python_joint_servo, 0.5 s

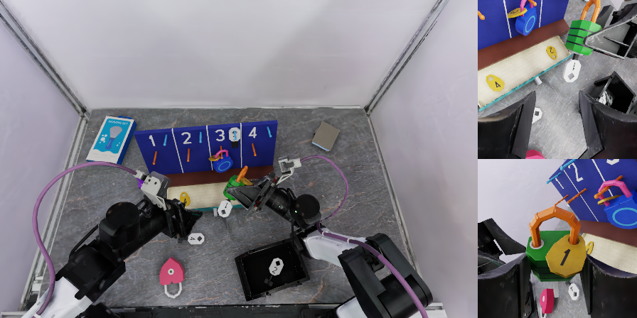R joints 25 99 31 74 -28 54, 334 -29 187, 59 80 12, 55 -29 -79, 58. L joints -33 57 43 -9 8 -20, 264 90 215, 69 -61 -39, -48 -79 38, 55. Camera 56 -23 877, 47 -2 -88, -2 -100 1
right.servo_j([0.437, 1.722, 0.548, 1.289, -0.493, 0.949])
right.gripper.move(0.058)
left.servo_j([-0.574, 0.996, 0.743, -0.161, 0.141, -0.354])
left.gripper.move(0.055)

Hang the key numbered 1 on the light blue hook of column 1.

right.servo_j([0.489, 1.686, 0.581, 1.061, -0.319, 1.598])
right.gripper.move(0.017)
left.servo_j([-0.824, 1.232, 1.054, -0.415, -0.138, -0.088])
left.gripper.move(0.054)
